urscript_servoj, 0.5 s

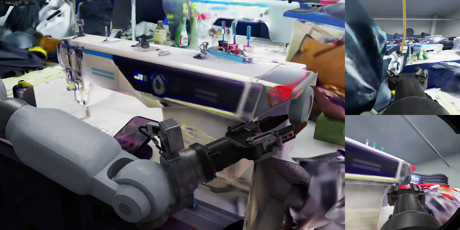R joints 129 -48 -76 30 7 33 -49, 337 -937 138, 79 -55 26, -59 -79 13, 49. L joints 38 -47 -4 -112 -59 33 -33, 655 205 226, 95 -14 -28, -15 -99 0, 90. Camera -294 -1108 419, 76 51 -40, 56 -83 0
servoj([2.2506, -0.8451, -1.3223, 0.5176, 0.1176, 0.5684, -0.8600]) # right
rq_move(117) # right
servoj([0.6681, -0.8201, -0.0757, -1.9504, -1.0263, 0.5747, -0.5685]) # left
rq_move(0) # left

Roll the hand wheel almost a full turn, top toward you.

servoj([2.2990, -0.8151, -1.3663, 0.4588, 0.0803, 0.6046, -0.8565]) # right
rq_move(127) # right
